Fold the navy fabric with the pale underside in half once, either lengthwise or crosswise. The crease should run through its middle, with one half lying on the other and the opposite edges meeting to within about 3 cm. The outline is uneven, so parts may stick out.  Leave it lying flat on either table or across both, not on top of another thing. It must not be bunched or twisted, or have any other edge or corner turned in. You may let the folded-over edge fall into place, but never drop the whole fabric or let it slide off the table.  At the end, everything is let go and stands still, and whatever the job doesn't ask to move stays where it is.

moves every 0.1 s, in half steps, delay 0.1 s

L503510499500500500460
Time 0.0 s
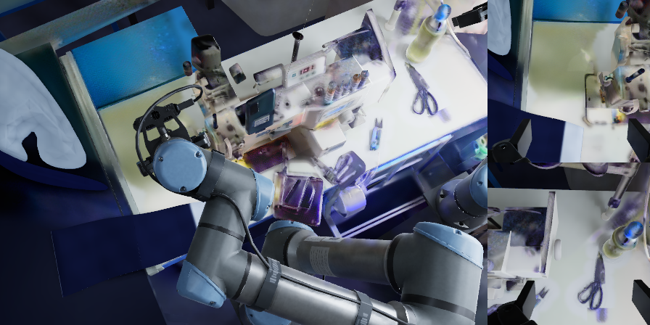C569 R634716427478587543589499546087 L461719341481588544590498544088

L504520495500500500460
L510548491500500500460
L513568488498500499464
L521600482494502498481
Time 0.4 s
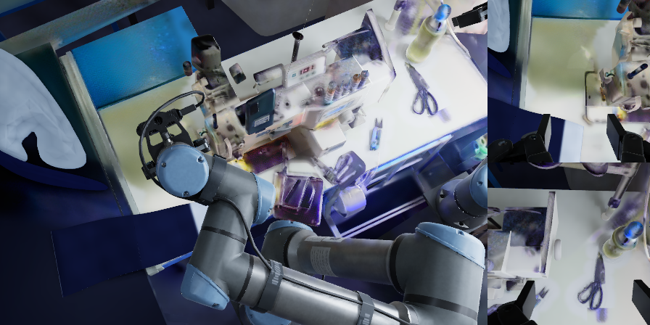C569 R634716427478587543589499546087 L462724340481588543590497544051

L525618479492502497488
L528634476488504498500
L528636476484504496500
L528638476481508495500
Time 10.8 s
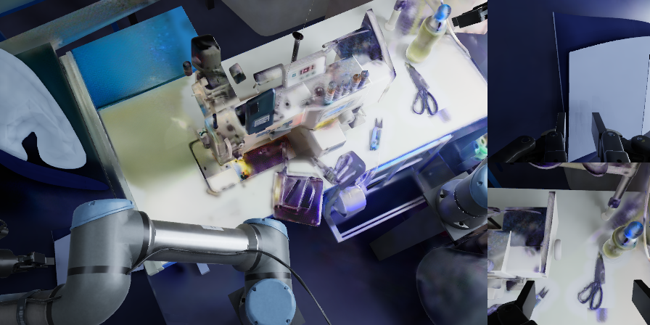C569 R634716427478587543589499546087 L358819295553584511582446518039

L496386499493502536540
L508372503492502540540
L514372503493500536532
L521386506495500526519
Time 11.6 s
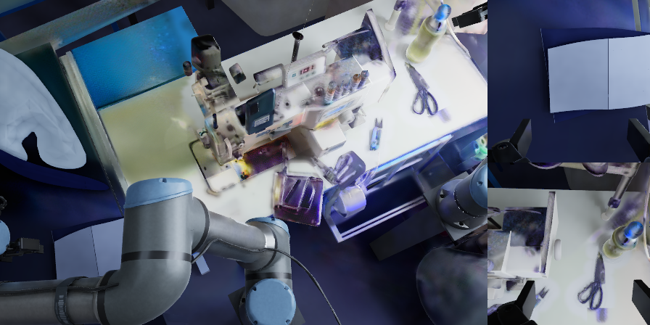C569 R634716427478587543589499546087 L362784296525597506595475519088

L509470503
L504484501
L502492501
L500494500
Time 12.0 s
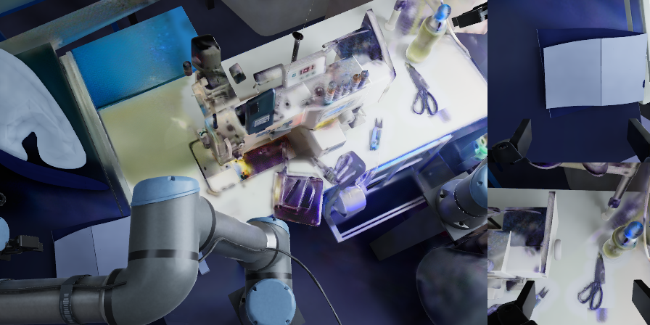C569 R634716427478587543589499546087 L363779296524597505595475519088

hold
hold
hold
hold
hold
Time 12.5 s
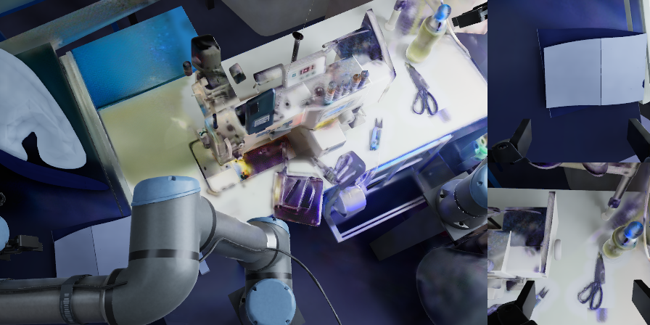C569 R634716427478587543589499546087 L363779296524597505595475519088

hold
hold
hold
hold
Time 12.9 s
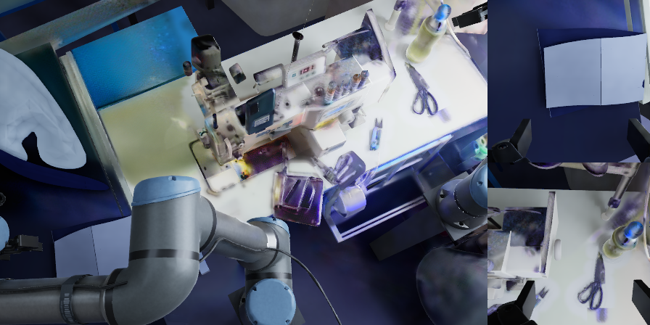C569 R634716427478587543589499546087 L363778296524597505595475519088

hold
hold
hold
hold
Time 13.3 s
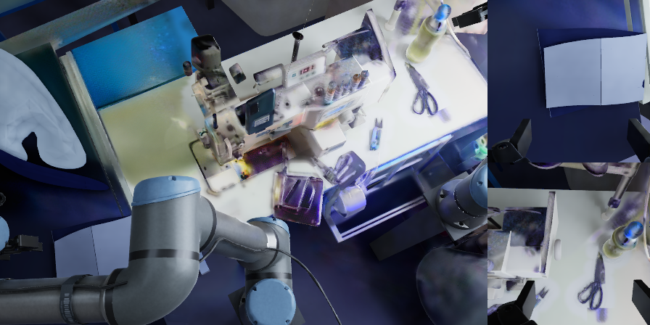C569 R634716427478587543589499546087 L363778296524597505595475519088

hold
hold
hold
hold
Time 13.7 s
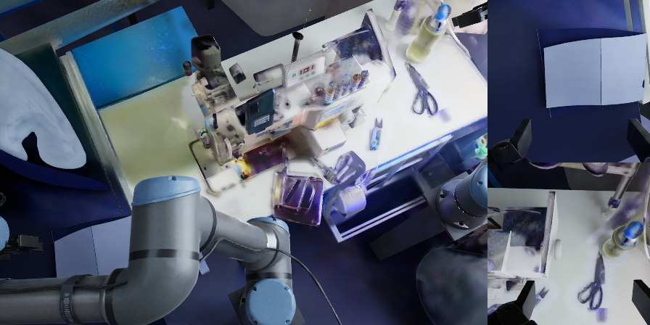C569 R634716427478587543589499546087 L363778296524597505595475519088

done
